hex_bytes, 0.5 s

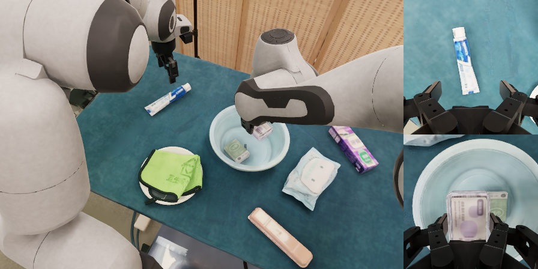R 172 686 493, 5 100 2, -81 5 -59, 56. L -123 660 693, -3 100 -1, 47 0 -88, 85. Camera 823, 0 83 55, 100 0 0

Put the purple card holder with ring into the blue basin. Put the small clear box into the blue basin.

83E7E3AA67F98017FDD067F97E38BD7FF80473A004
